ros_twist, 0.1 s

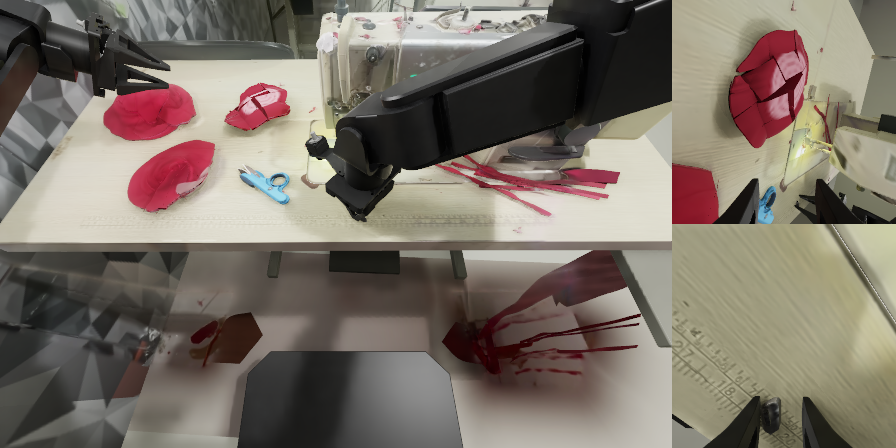R 471 -10 12, -2 0 -100, 76 -65 -1, 22. L 681 334 125, 29 -80 -53, 18 -50 85, 30. Base. Camera 219 27 399, 50 1 -86, 0 -100 -1

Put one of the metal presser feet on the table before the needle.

right_twist: {linear: {x: -0.001, y: 0.011, z: 0.003}, angular: {x: 0.00, y: 0.00, z: 0.00}}
right_gripper: {position: 0.023}
left_twist: {linear: {x: 0.000, y: 0.000, z: 0.000}, angular: {x: 0.00, y: 0.00, z: 0.00}}
left_gripper: {position: 0.030}
cmd_vel: {linear: {x: 0.000, y: 0.000}, angular: {z: 0.00}}
